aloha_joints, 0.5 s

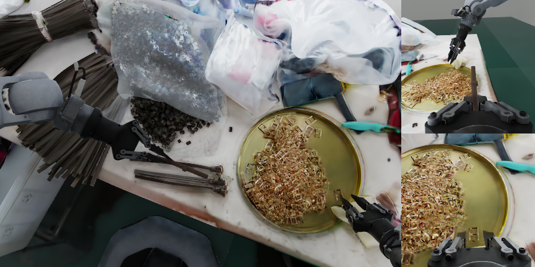R joints 59 0 -114 101 66 -30 -25, 450 -402 49, 46 29 -84, 53 -85 0, 29. L joints 127 25 -66 -111 -69 -18 38, 353 46 185, -3 -93 -38, -100 3 0, 8. Camera 274 -62 876, 23 9 -97, 37 -93 0
[2.222, 0.443, -1.146, -1.941, -1.205, -0.322, 0.671, 0.09, 1.024, 0.002, -1.986, 1.768, 1.153, -0.526, -0.432, 0.33]

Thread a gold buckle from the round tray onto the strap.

[2.222, 0.443, -1.146, -1.941, -1.205, -0.322, 0.671, 0.00, 1.009, 0.021, -2.000, 1.760, 1.160, -0.496, -0.419, 0.34]
